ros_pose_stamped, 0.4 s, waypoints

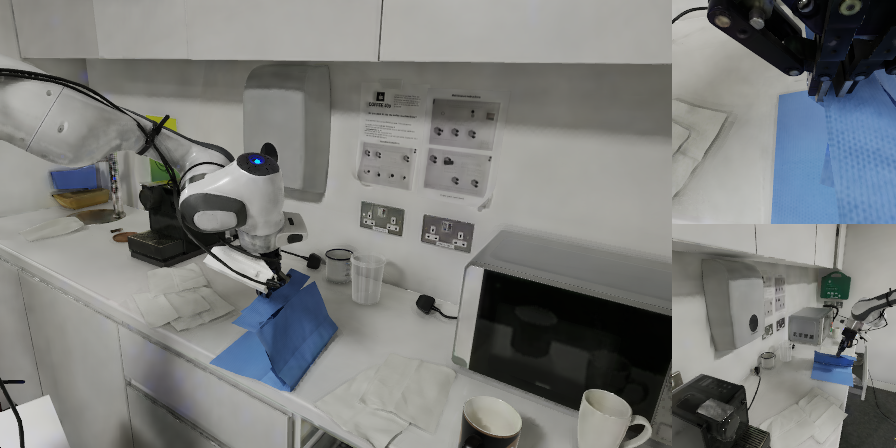R 538 -65 146, 24 33 -91, 42 -88 -21, 8. Camera 71 -788 583, 65 70 -30, 74 -67 4
pose: {position: {x: 0.5381, y: -0.0649, z: 0.1463}, orientation: {x: -0.958, y: -0.196, z: -0.154, w: 0.141}}
gripper: {position: 0.0085}

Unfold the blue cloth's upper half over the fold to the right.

pose: {position: {x: 0.5811, y: -0.1354, z: 0.1719}, orientation: {x: -0.947, y: -0.179, z: -0.119, w: 0.238}}
gripper: {position: 0.0001}
